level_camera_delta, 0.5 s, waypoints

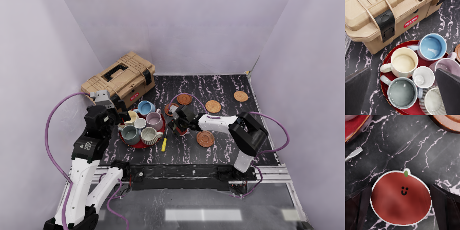R 17 829 403, -47 80 38, 66 2 75, 84. L -282 565 360, -15 36 92, 98 -5 18, 92. Camera 852, -2 86 51, 100 3 0

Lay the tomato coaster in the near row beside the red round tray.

R496507505503501501508 L500500500
